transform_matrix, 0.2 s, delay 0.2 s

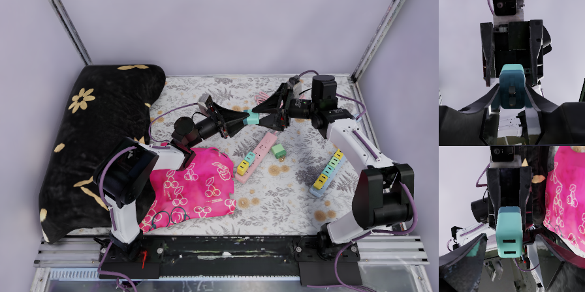R 341 -92 273, 32 91 -26, -5 -26 -96, 57. L 340 -52 263, 45 -87 20, 4 24 97, 27. Camera -178 19 964, 51 1 -86, 0 -100 -1
right matrix: 0.946 -0.046 0.320 0.341 -0.321 -0.259 0.911 -0.092 0.041 -0.965 -0.260 0.273; gripper: 0.057
left matrix: 0.895 0.039 0.445 0.340 0.424 0.241 -0.873 -0.052 -0.141 0.970 0.199 0.263; gripper: 0.027

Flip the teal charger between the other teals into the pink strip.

right matrix: 0.953 -0.034 0.301 0.343 -0.299 -0.268 0.916 -0.093 0.050 -0.963 -0.265 0.275
left gripper: 0.013
